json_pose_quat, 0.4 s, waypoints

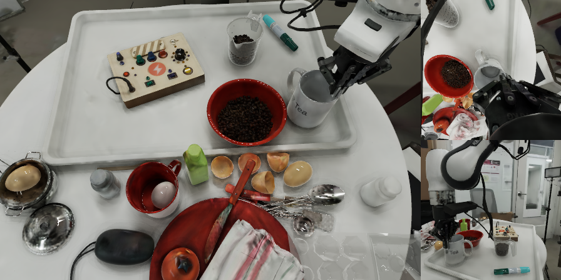R 658 218 94, -1 1 -100, 0 100 1, 5. Camera 994 -33 546, -45 0 -89, 1 100 0
{"arm": {"position": [0.658, 0.218, 0.094], "rotation": [0.007, 0.002, -1.000, -0.004], "gripper": 0.005}}

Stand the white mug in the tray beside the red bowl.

{"arm": {"position": [0.663, 0.216, 0.092], "rotation": [0.002, 0.004, -1.000, -0.002], "gripper": 0.000}}
